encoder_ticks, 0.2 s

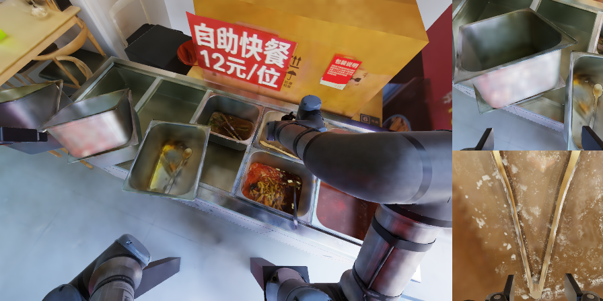R joints -88 -130 -99 -47 84 -50, 613 -450 -60, -8 -11 -99, 78 -62 0, 54. L joints -43 -54 -111 -85 70 41, 377 374 426, 47 0 -88, 3 -100 2, 88. Camera 164 -104 788, 45 2 -90, 1 -100 -1
1043,571,925,1517,3004,1477,54,1554,1433,789,1075,2845,2512,88

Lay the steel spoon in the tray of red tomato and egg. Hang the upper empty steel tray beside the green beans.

1045,674,952,1387,3004,1482,54,1554,1433,789,1075,2845,2512,88
